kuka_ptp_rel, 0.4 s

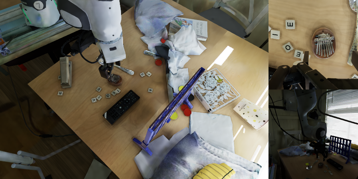R joints -18 19 28 -138 -22 155 0, 478 104 76, 0 0 -100, -48 88 0, 72. Camera 844 -68 676, -37 28 -89, 58 81 2

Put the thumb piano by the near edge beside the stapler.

PTP_REL {A1 2.56, A2 5.06, A3 -4.02, A4 1.61, A5 -5.27, A6 3.08, A7 3.36}
GRIP(71.2)
